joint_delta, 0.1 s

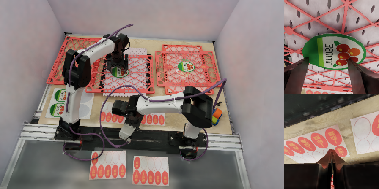R joints 78 98 63 -54 1 -83, 94 -27 53, 0 0 -100, 33 94 0, 0. L joints -27 129 109 -63 -8 -32, 394 111 61, 17 6 -98, 10 -99 -4, 75. Camera -180 -47 867, 46 0 -89, 5 -100 2

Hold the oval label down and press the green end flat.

L516505469561540526507
